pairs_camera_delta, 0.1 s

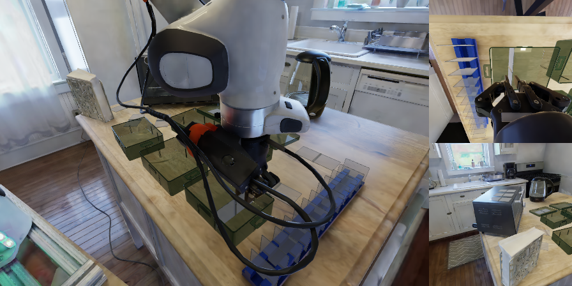R 62 104 457, 6 80 60, -64 -43 63, 22. Camera 384, -4 -84 -54

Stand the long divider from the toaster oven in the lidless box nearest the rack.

position x=-1 y=-12 z=-8 grip=+1
